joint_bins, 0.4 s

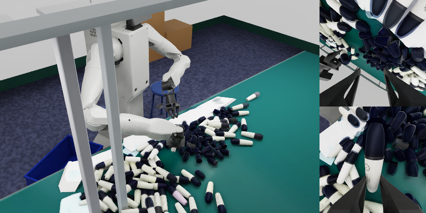R joints -53 -51 72 88 -7 1 82, 523 -196 122, -33 36 -87, 83 55 -9, 30. L joints 27 45 -66 -130 -74 -1 66, 399 7 162, 51 -33 -79, -9 89 -44, 58. Camera 1203 -1325 1304, -47 68 -56, 82 57 0

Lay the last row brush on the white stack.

133 135 122 119 93 89 126 52 118 112 127 132 80 171 121 170
